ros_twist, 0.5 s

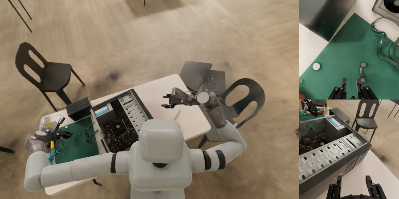R 386 -57 310, 30 81 -50, 95 -23 20, 50. L 292 629 58, 44 -26 -86, -48 -88 2, 20. Camera -161 30 1217, 53 0 -85, -3 -100 -2

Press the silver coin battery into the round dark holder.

right_twist: {linear: {x: 0.000, y: 0.000, z: 0.000}, angular: {x: 0.00, y: 0.00, z: 0.00}}
right_gripper: {position: 0.050}
left_twist: {linear: {x: 0.079, y: 0.085, z: 0.005}, angular: {x: 0.17, y: 0.32, z: 0.06}}
left_gripper: {position: 0.031}
